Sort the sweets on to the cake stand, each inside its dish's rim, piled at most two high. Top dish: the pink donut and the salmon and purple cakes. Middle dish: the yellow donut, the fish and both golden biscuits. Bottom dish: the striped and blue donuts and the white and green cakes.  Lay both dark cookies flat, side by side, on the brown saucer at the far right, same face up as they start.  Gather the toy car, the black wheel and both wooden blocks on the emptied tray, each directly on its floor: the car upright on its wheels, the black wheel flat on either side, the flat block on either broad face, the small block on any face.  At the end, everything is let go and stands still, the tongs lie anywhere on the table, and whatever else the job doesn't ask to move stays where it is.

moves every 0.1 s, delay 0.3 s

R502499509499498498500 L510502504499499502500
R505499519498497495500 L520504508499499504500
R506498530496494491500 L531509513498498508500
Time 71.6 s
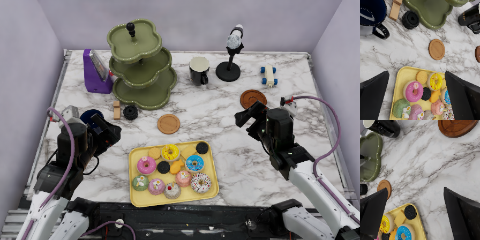C559 R557700371489545588580557481086 L444693353507549587580445525086

R507489539498491489500 L533510518498494510500
R504482538500489489500 L526503522502490509500
R504480536501488489500 L526498524504488509500
R504484533500487488500 L527496523506487509500
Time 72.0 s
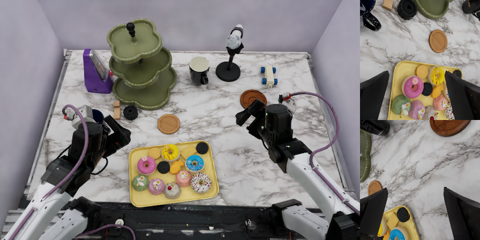C559 R560706376491554583584549476086 L454700353508557581586454523086

R505488531499488487500 L529496521506488509500
R507491531498488486500 L531499518506488509500
R508491532498487485500 L531504516504488510500
R508490530499488486500 L527503512504489510500
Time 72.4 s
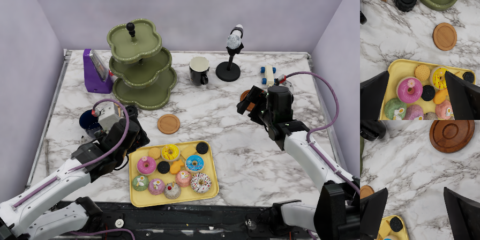C559 R562704386490558581590540483086 L465705357497562579590468528086

R509491531499488486500 L527507507502490511500
R510493530498489485500 L524512502501491513500
R511492530498489486500 L523513499501491514500
R513494531498490486500 L520514496501492513500
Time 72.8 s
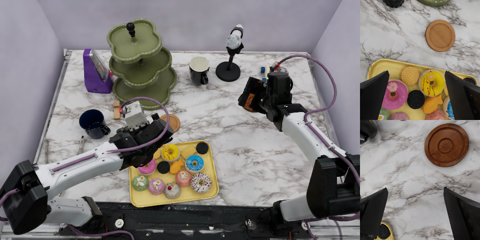C559 R565705394491563577596527489086 L476711360486562577592478534086

R514495527499491487500 L514512494501493512500
R512495525499492488500 L509508493502494510500
R510494522500492490500 L506505494502495510500
R508492517501494492500 L501500496503496508500
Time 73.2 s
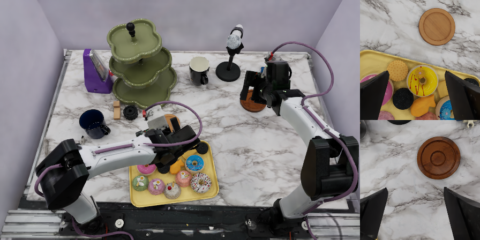C559 R568707402492567573599516495086 L486717359477563574592489538086

R508491516502495494500 L499499497503496507500
R508492515502497495500 L498498497503497507500
R507491516502497495500 L500498498504498507500
R507492516502497496500 L500499497504499507500
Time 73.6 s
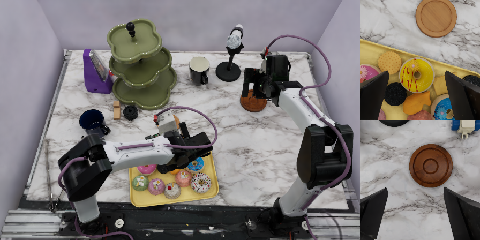C559 R570709406494571571600507502086 L490722357471563572591495541086

R507492515502497496500 L499499497503499507500
R507491515503498496500 L499498498503499506500
R507491515503498496500 L500497499504499506500
R505490513503498497500 L498495499504500506500
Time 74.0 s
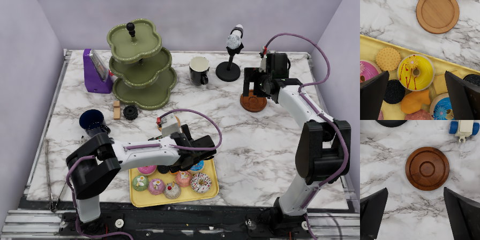C559 R572710408495572570600504504086 L492724356469563571590497543086

R504488512503499498500 L497494500504500506500
R503487510503499499500 L496492501504500505500
R503486509504499499500 L496491502504500505500
R502487509504499499500 L495492501504500505500
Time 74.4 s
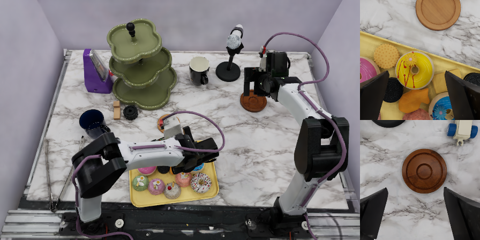C559 R573711410495572569600502505086 L493726355468563570590498543086

R503487509503500499500 L495492501504500505500
R502488508503500499500 L495493501503500505500
R501491506 L496495501502500504500
R501498501 L498497501
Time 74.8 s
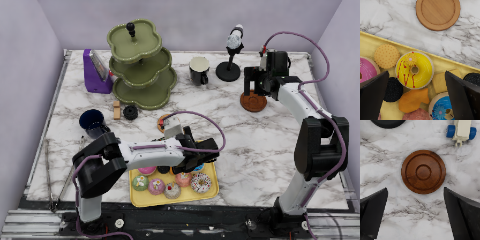C559 R573711411495572569600501506086 L493725356467562571590498544086

R501502499 L498499500
R501502499
R500502499
R500502499
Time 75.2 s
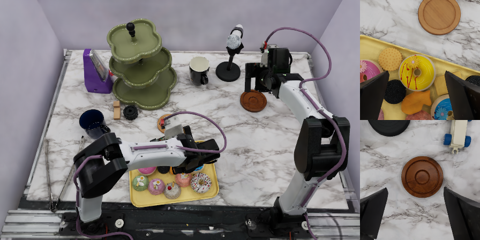C559 R573708413495570571600501506086 L491723356465559572590501544086

R500502499
R500502499
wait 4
L500502501500494499500
L499502503500487499500
L499510503500488500500
L495517501499491500500
L490517498498495501500
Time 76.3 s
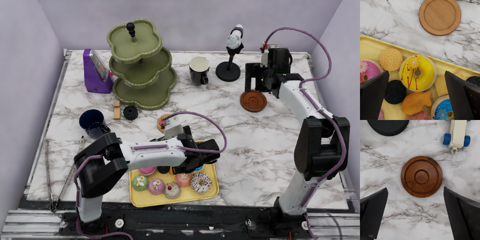C559 R573708413496570571600500506086 L492723356463559572589500546086

L490516498498496501500
L492518499498497501500
L493520499498497501500
L493518500
